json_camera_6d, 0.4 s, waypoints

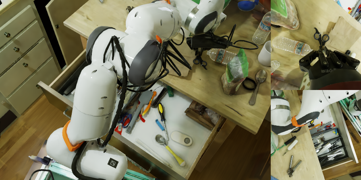R 287 -171 1231, 3 51 86, -100 -5 7, 19. Camera 1032, 0 -51 -86
{"arm": {"position": [0.287, -0.171, 1.231], "rotation": [-0.081, 0.857, -0.510, -0.996, -0.055, 0.067], "gripper": 0.019}}

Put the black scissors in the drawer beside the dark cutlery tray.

{"arm": {"position": [0.290, -0.173, 1.230], "rotation": [-0.086, 0.853, -0.514, -0.996, -0.054, 0.077], "gripper": 0.000}}
